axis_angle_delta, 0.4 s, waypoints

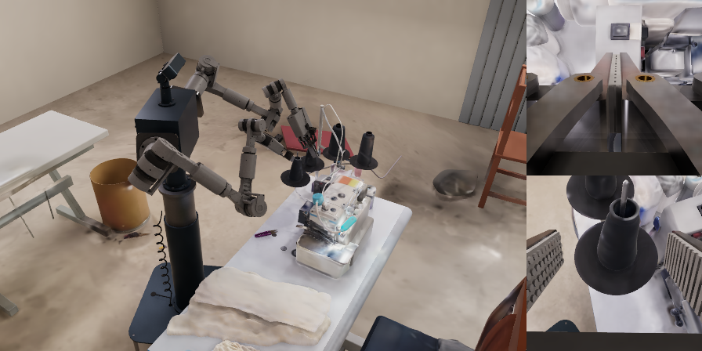R 410 86 325, 45 55 -71, 77 -63 0, 66. L 529 128 316, 46 -21 -86, -41 -91 0, 0. Camera 500 -1557 1348, -9 82 -56, 99 11 0

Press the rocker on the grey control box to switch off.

right position: -0.2 0.1 0.0; rotation: -0.08 0.76 0.65 0.4; gripper: 6.5
left position: 4.0 -3.0 -3.5; rotation: -0.21 0.73 0.65 0.2; gripper: 0.0
